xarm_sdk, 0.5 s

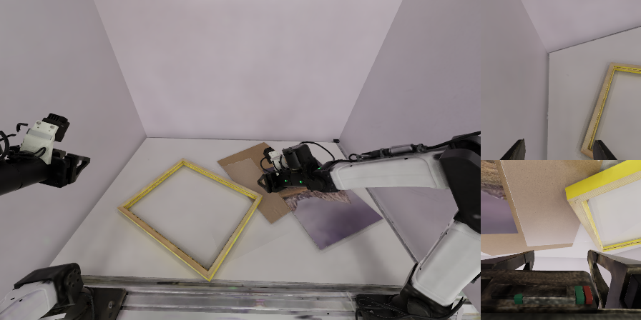R 364 -93 105, 56 50 -67, -58 81 12, 64. L 249 435 292, 89 8 -45, -7 -95 -30, 55. Camera -89 6 590, 76 0 -66, 2 -100 1
right.set_servo_cartesian([364.2, -92.9, 104.9, 169.8, 47.4, -152.0])
right.set_gripper_position(594)
left.set_servo_cartesian([249.2, 434.5, 292.3, -146.0, -57.2, -33.6])
left.set_gripper_position(515)

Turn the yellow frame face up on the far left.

right.set_servo_cartesian([390.1, -21.3, 97.7, 175.2, 50.4, -134.4])
right.set_gripper_position(583)
left.set_servo_cartesian([245.2, 432.2, 298.0, -139.1, -54.8, -43.3])
left.set_gripper_position(508)
